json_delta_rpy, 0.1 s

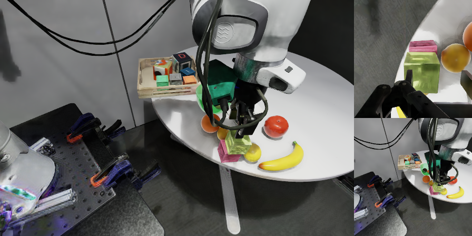R 496 -254 128, 1 -1 -100, 66 75 -1, 69. Camera 155 -388 493, 47 53 -71, 75 -66 0

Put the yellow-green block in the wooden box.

{"arm": {"position": {"x": -0.3, "y": -2.9, "z": -0.5}}}
